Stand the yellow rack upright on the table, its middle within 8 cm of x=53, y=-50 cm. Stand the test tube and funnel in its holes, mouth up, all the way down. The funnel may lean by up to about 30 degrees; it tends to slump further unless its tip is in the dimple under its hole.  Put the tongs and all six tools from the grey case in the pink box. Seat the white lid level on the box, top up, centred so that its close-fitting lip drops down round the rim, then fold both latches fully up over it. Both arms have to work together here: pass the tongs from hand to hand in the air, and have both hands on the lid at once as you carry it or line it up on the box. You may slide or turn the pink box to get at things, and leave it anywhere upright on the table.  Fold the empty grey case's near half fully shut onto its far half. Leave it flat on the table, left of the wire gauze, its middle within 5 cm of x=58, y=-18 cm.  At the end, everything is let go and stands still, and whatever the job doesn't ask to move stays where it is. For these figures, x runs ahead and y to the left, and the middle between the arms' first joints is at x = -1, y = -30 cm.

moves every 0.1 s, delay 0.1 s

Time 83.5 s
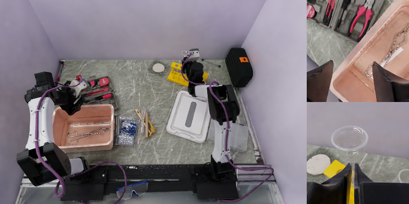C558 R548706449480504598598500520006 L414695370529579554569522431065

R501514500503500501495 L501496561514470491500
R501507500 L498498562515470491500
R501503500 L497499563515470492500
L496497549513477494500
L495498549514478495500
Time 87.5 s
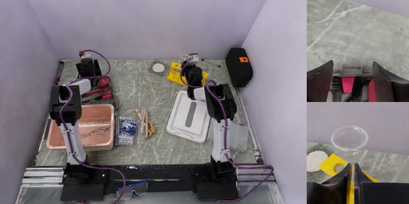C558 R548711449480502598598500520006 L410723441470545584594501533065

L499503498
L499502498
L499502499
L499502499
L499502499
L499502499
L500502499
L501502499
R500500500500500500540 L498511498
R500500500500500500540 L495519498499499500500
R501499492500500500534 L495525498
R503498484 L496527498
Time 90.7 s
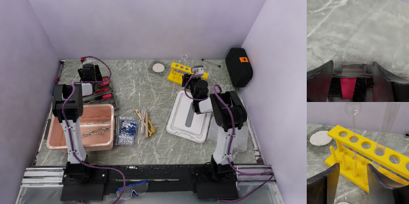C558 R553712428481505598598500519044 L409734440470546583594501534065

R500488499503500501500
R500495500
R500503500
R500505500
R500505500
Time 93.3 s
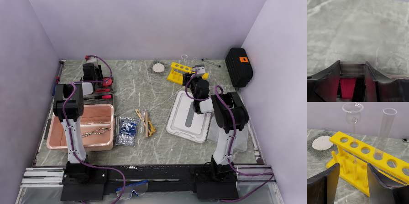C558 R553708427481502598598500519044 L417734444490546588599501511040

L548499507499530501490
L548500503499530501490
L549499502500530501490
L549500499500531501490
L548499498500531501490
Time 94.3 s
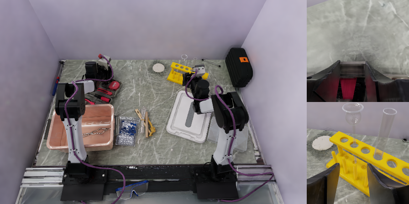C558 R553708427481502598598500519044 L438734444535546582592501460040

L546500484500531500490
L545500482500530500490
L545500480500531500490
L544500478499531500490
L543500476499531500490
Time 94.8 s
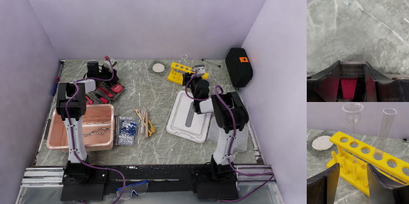C558 R553708427481502598598500519044 L448734440555546570578501438040

L541500474499530500490
L541500472500530499490
L539500469500530499490
L539500467500530499490
L538500465499531499490
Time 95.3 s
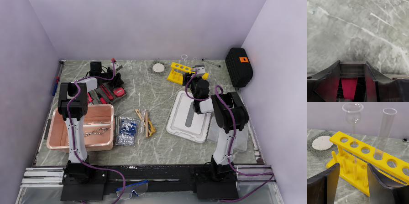C558 R553708427481502598598500519044 L458734433571547553559502419040

L537500464499530499490
L534500463499529499490
L531500463499527498490
L527500466499524497490
L522500473498518497490
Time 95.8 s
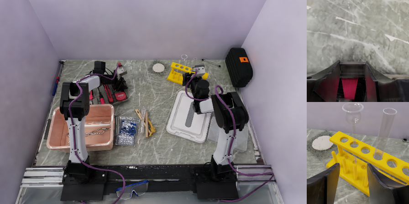C558 R553708427481502598598500519044 L466734424581548533536503407040

L520499476498516497490
L519499478498514497490
L519499478498514497490
L518499479498513497490
L518499479498513497490
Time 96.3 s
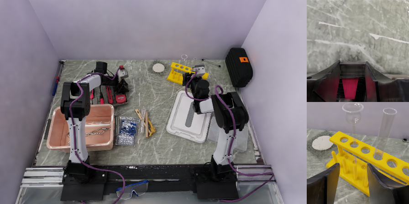C558 R553708427481502598598500519044 L468734419584548523525503403040

L518499480498512497490
L517499481498512497490
L516499484498510497490
L515499486497509497490
L514499488497507497490
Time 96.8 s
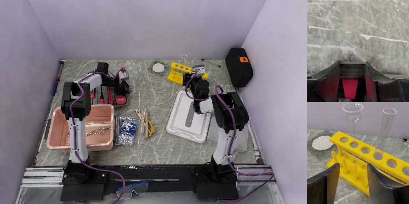C558 R553708427481502598598500519044 L470734416586549518518503402040

L513499489498506497490
L513499490497506497490
L513499490497506497490
L512499490497505497490
L510499492498504497490
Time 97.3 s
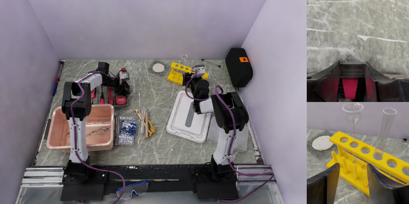C558 R553708427481502598598500519044 L471734415586549515515503401040

L508499493498503497490
L505499495498501497490
L502499497498500498490
hold
hold
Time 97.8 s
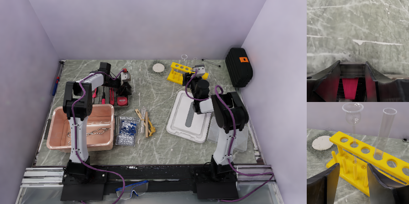C558 R553708427481502598598500519044 L473734413587547512512503401040

L500499499498499499520
L500499499498499499520
L500499499498499499519
L497501501
L493501504
L492502504501498502500
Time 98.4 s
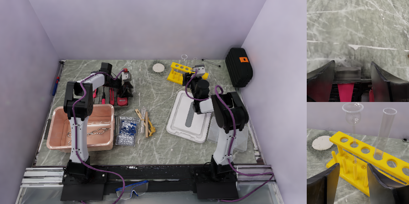C558 R553708427481502598598500519044 L475734412589545509511499401059

L492502504502498502500
L493495504
L494489503
L494476504
L494465504
L485458506500492504500
L475453507498486506500
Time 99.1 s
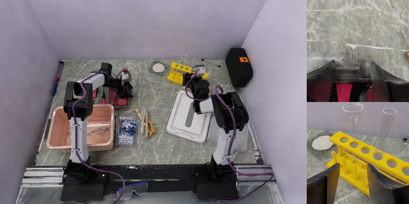C558 R553708427481502598598500519044 L475733411589546508511496401059

L467456508497479508500
L462466507496476510500
L461481504493474511500
L462491507493473512500
L461493508493472512500
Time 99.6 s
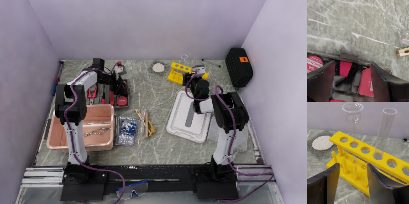C558 R553708427481502598598500519044 L465724410582553521532488406059

L460490509494472512500
L459485511496472512500
L459483512496472513500
L459484510496472513500
L458486509495472513500
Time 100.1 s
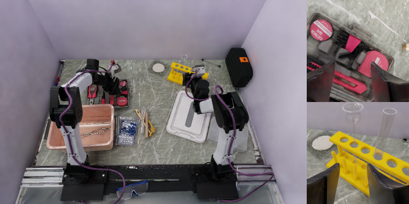C558 R553708427481502598598500519044 L454726410567567534559481422059

L457487506494471513500
L456488504493471513500
L456487503493471513500
L456485503494471513500
L455482504494472514500
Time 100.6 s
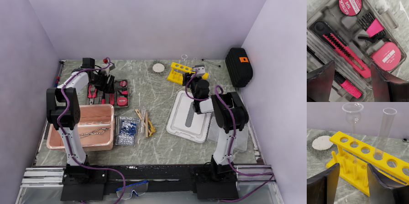C558 R553708427481502598598500519044 L443728410547579540581480445059

L455478506495472514500
L454474509496472514500
L454476509496471514500
L454480507495471514500
L454485504494471515500
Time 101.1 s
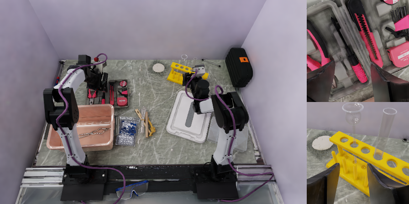C558 R553708427481502598598500519044 L431726409525588540595485473059

L455490503493472514500
L457495502492474514500
L463497501493478512500
L471501501495484510500
L478502502498489508500
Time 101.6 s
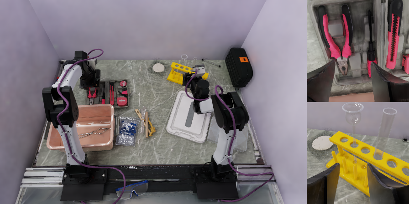C558 R553708427481502598598500519044 L420725409506594535600494501059

L482502504500493507500
L483502506502494507500
L483503507502495507500
L483504507502495507500
L484507507502495507500
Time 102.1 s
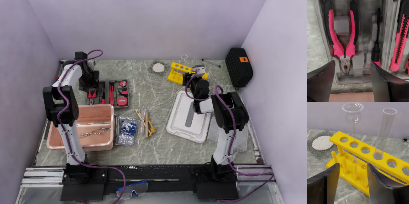C558 R553708427481502598598500519044 L418727408502595532600495506059

L484506507502496506500
L485503506502496506500
L486501506502497506500
L486500506503497506500
L487500506503497506500
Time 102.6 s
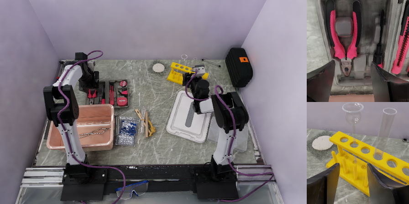C558 R553708427481502598598500519044 L418728408501595531600496508059

L487500506503497506500
L488499505502497505500
L491499503502498504500
L495499502
hold
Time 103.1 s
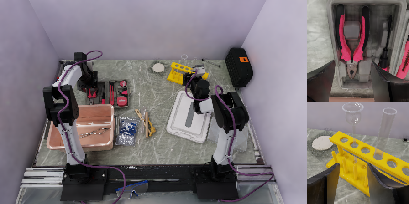C558 R553708427481502598598500519044 L415729409496594533600500510059

hold
L502499500
L502499499
L502499499
L502499499
L502499500
L502499500
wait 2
L502506499500501500492
L502512499500502500492
L502512499500502500494
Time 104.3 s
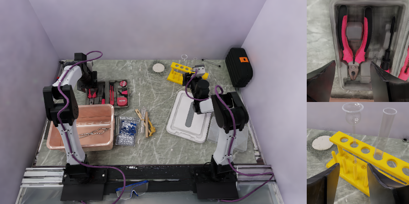C558 R553708427481502598598500519044 L414730409495594533599502511054

L501512501501503500500
L501511504501503500500
L501511503501503500500
L501511503501503500500
L501513502500503500500
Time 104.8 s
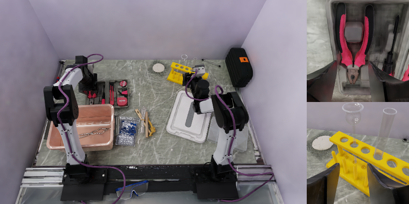C558 R553708427481502598598500519044 L414733409495594533599502511052

L501512501500503500500
L501512502500503500500
L501514502499503500500
L501514502499503500500
L501512502499503500500
